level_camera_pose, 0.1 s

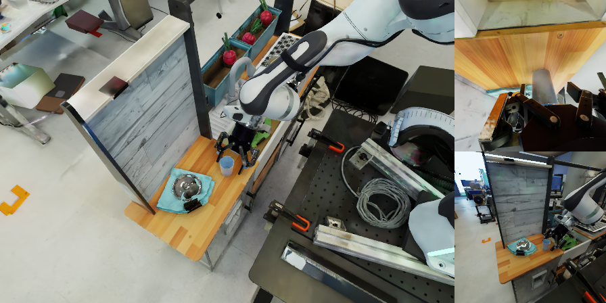R 3 814 425, -37 73 -57, 84 0 -55, 80. Camera 848, 0 86 52, 100 0 0
R501704356463573443584500445080

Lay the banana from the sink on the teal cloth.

R500703356462573443583500445080
